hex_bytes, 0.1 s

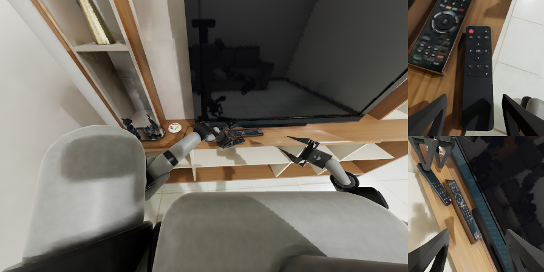R 352 380 317, -59 18 79, 40 -78 48, 58. L 138 500 441, 65 71 28, 39 0 -92, 57. Base. Camera 543, 0 72 69, 100 1 0

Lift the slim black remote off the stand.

80080080080080080059D80B7EF81380A80E80D59D800800800
